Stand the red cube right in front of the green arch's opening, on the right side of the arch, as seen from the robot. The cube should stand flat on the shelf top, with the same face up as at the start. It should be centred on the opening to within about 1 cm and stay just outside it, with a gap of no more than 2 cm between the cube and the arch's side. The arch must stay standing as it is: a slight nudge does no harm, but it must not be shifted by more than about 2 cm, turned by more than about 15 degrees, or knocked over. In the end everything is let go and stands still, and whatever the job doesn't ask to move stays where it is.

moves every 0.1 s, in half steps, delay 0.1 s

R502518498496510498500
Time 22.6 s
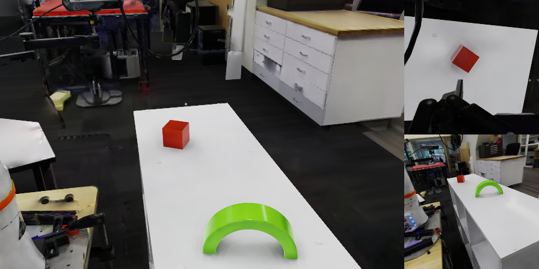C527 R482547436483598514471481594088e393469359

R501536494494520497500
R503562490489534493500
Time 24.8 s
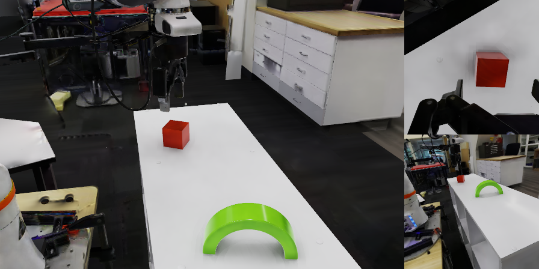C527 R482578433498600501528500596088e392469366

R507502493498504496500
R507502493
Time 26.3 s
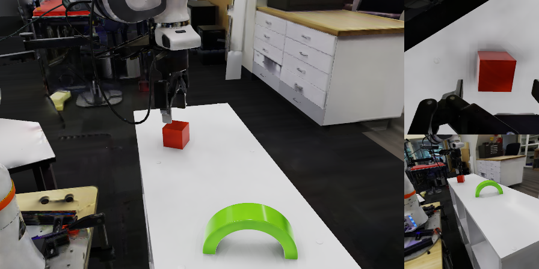C527 R483587432501600500529500596088e396469368

R503544506
R503538506
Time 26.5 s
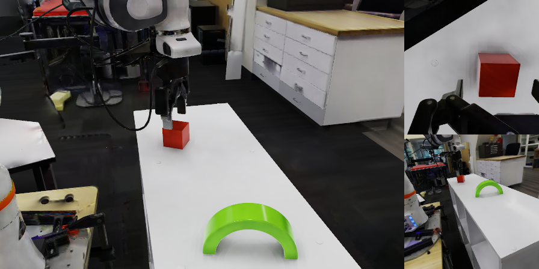C527 R483590432501600500529500596088e398469369

R503532506
R501528506
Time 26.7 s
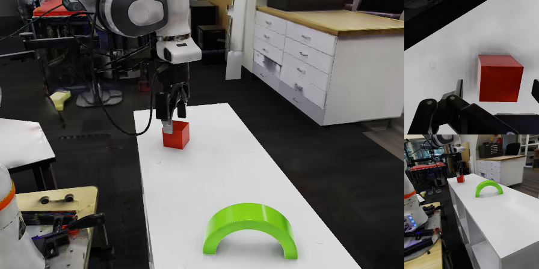C527 R484592432501600500529500596088e400469369

R501526506
R501526506
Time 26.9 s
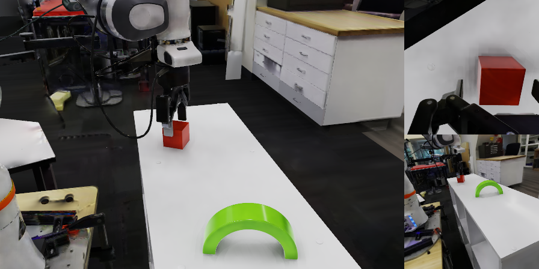C527 R484594433501600500529500596088e401469370

R501524506
R500518504
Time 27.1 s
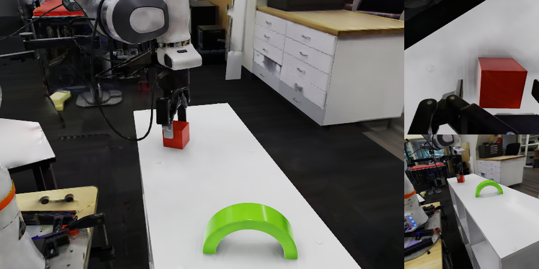C527 R484595433501600500529500596088e402468370

R500514504
R502508504
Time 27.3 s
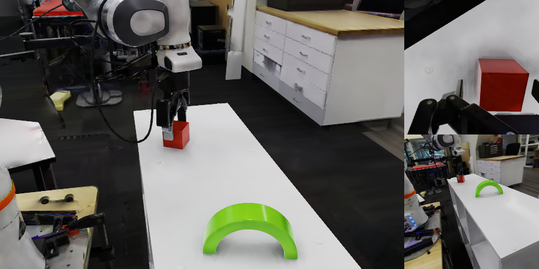C527 R483596433500600500529500596088e403468370

R502506504
R500506504
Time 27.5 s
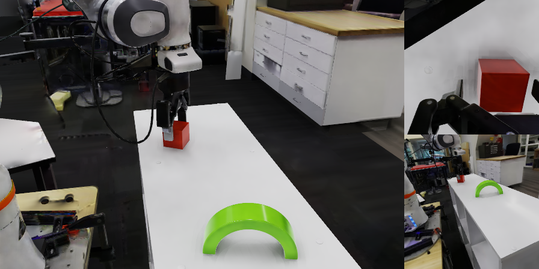C527 R484596433500600500529500596088e403468370

R500506504
R500506504
R500504504
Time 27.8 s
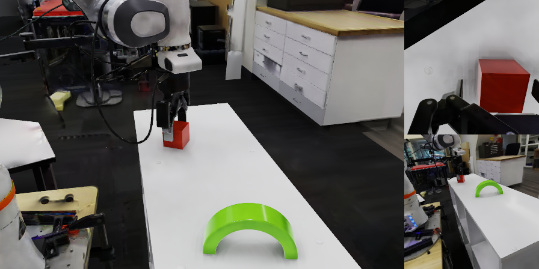C527 R483597433500600500529500596088e403468370

R502502504
R502498504
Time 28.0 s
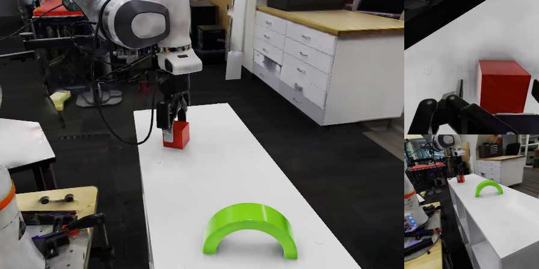C527 R483597433500600500529500596088e404468370

R502496504
R502496504
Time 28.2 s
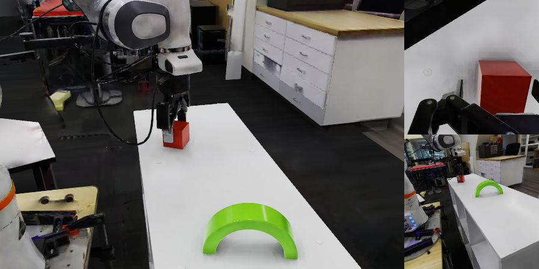C527 R484597433500600500529500596088e404468371

R502496502
hold
hold
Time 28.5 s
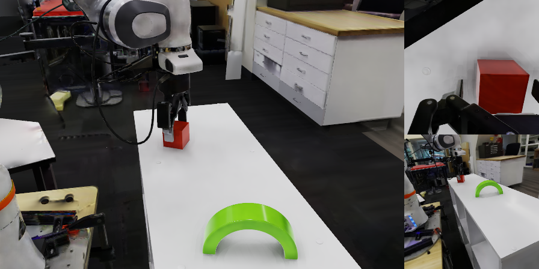C527 R484597433500600500529500596088e404468371

hold
hold
R498500498500502500460
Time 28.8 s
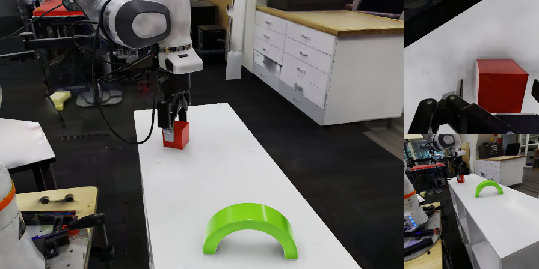C527 R484597433500600500529500596088e404468371

R498500500500502500460
R498500500500502500460
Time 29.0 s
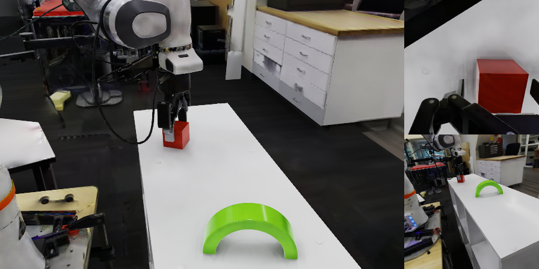C527 R484597433500600500530500595075e404468371

R498500500500500500460
R498500500500500500460
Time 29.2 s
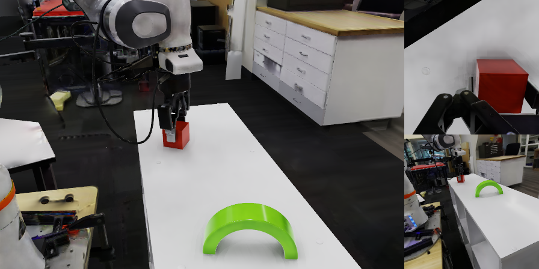C527 R484597433500600500530500595054e404468371

R498500500500500500460
R498500498500500500460
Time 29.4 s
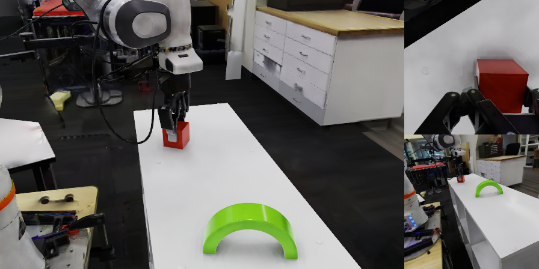C527 R484597433500600500530500595051e404468371

R498500498500500500460
R498500498500500500460
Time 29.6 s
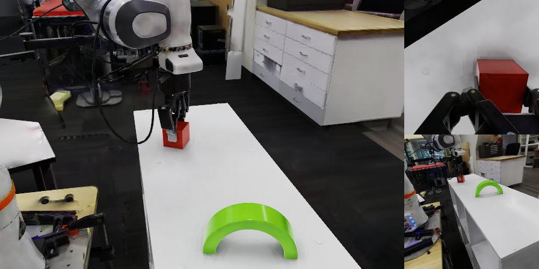C527 R484597433500600500530500595051e404468371

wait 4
R503472486
R507444471
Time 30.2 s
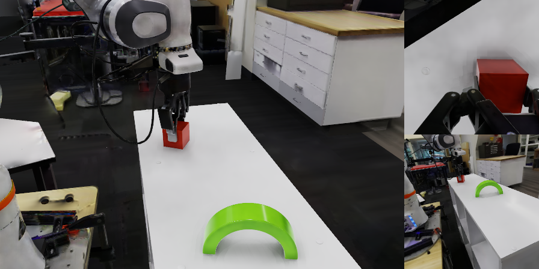C527 R484597433500600500530500595051e403468370

R520424438500514500490
R531410412502528500490
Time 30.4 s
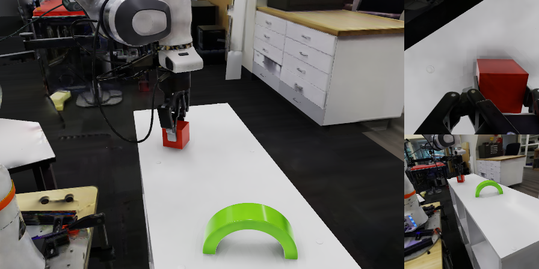C527 R485593430500600499532501595051e401469369

R532418402502534500490
R530432402504538498490
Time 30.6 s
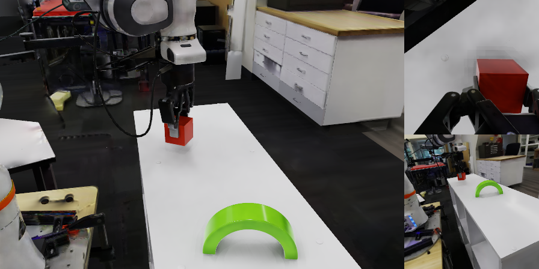C527 R488587422500600499541501591051e396469368

R524448415504536500490
R520462418504536500490
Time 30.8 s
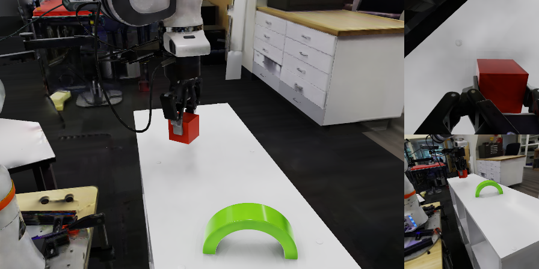C527 R491583415500600499549501587051e393469367

R518468416502538500490
R516474418502536500490
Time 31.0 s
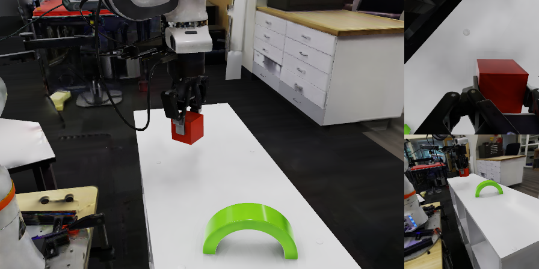C527 R493581409500600499557501582051e390470366

R518474414502536500490
R519476412502538498490
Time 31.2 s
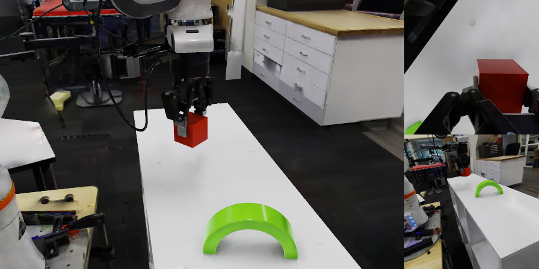C527 R495579403499600500564501577051e389470366

R521476411500536498490
R521478409500536498490
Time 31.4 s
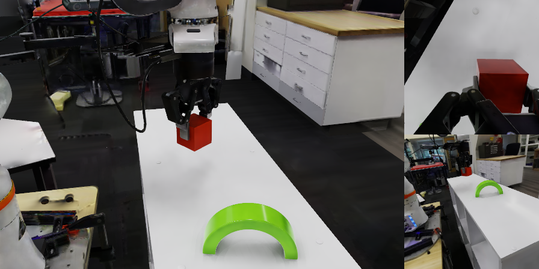C527 R497578397500600500571500570051e388470367

R523480407500536498490
R521482409500536500490
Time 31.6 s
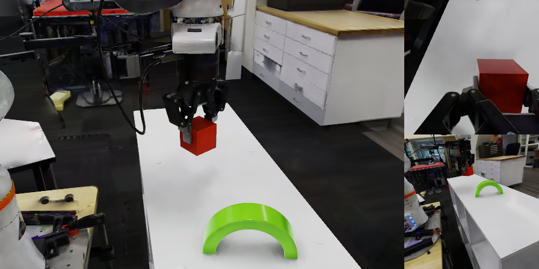C527 R499577390500600500578500563051e388470367

R523482407500536500490
R525482407498536500490
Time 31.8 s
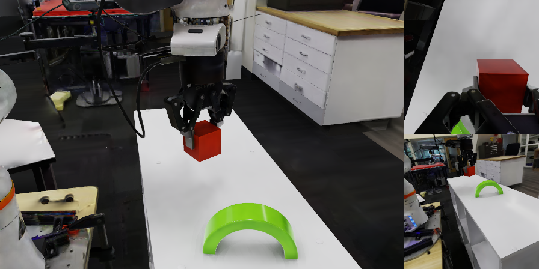C527 R501576384500600501583500556051e388470368

R528480413498534500490
R529480413498536500490
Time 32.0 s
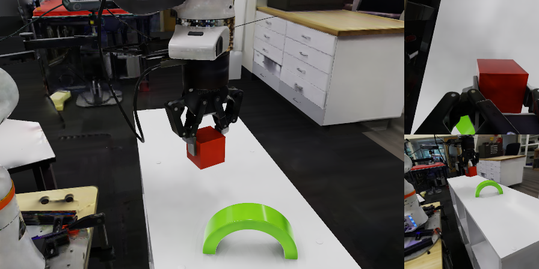C527 R502575376500600500588500548051e388470368

R533480412500536500490
R534484414500536502490
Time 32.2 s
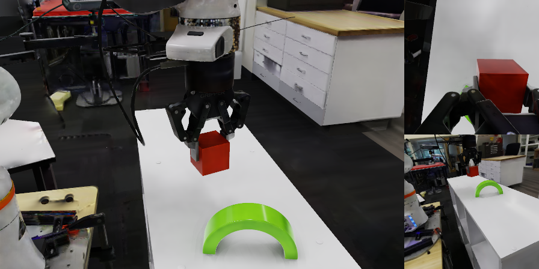C527 R504574370501600500592499539051e389470369

R535488412500536502490
R537492410500536502490
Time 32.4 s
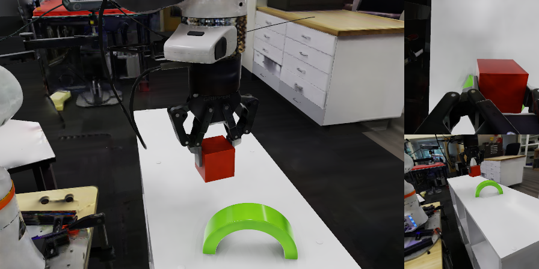C527 R506573363501600500595499530051e391470369

R538492414500534504490
R541496411500536502490
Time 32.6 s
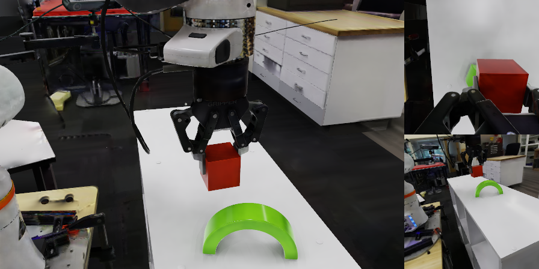C527 R508573357501600500598499521051e393469369

R542496413500536502490
R540498418502534502490
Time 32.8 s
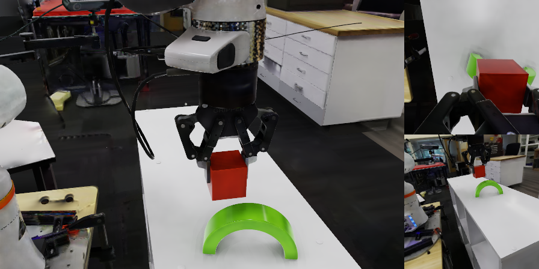C527 R510573350501600499599499512051e396469368

R534498438502524502490
R531504447500520502490
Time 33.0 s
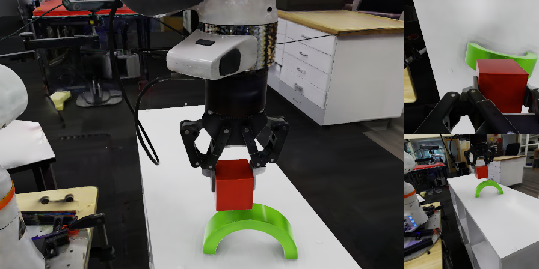C527 R512573345501600500600499504051e399468367

R528506455500518502490
R526508459500516500490
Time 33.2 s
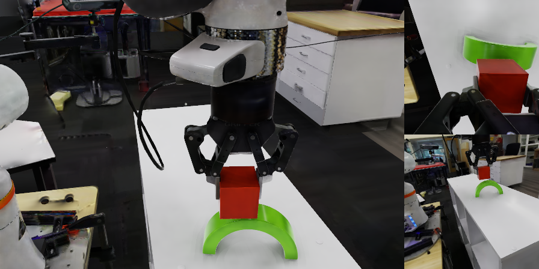C527 R513573342500600500600500500051e401468367

R526508461500514500490
R525506465498512500490
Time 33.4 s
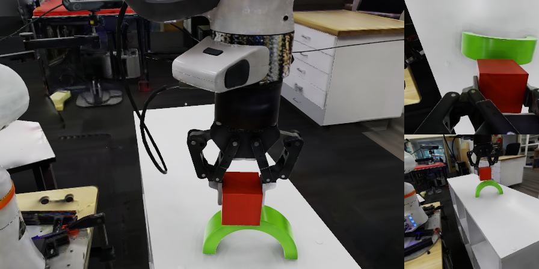C527 R513574340499600501600501496051e403468366

R525504467498512498490
R523504472498510498490
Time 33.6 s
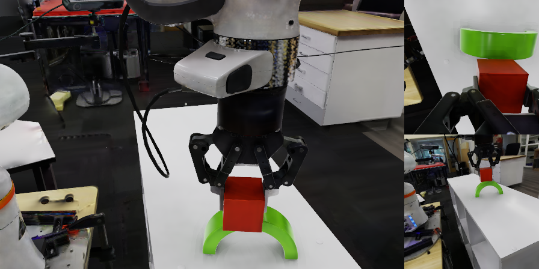C527 R514575338499600500600501493051e405468365

R523504472500510498490
R523504472500508498490
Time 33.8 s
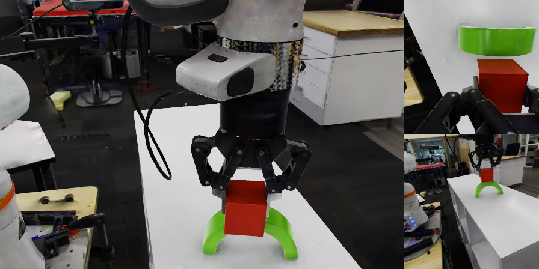C527 R514575337499600500600501491051e406468365

R522504474500506496490
R520502480
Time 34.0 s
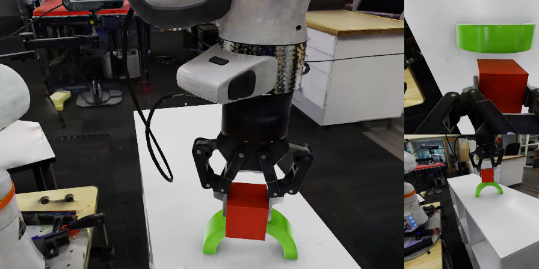C527 R515575336499600501599501489051e406468365

R519502484
R517500488
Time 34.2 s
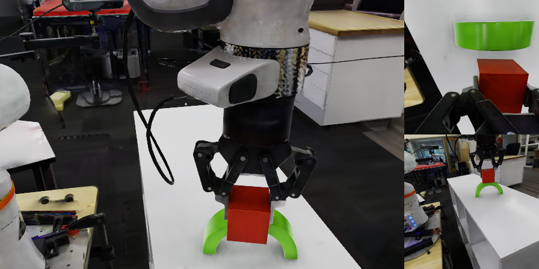C527 R515576335499600501599501488051e407468365

R517500488
R517500488
R515500488
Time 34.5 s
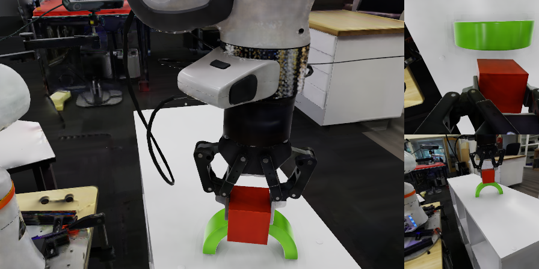C527 R515576335499600501599501488051e407468364

R513500491
R509500493
